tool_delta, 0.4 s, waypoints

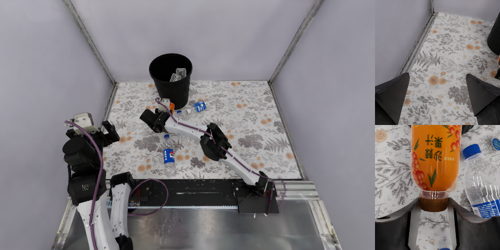R -137 783 499, 7 59 80, 99 3 -11, 39. L -352 544 305, -29 19 94, 96 1 29, 84. Camera 855, -1 86 51, 100 1 0

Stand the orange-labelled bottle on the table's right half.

R499498499502500499471 L500501499501500500501
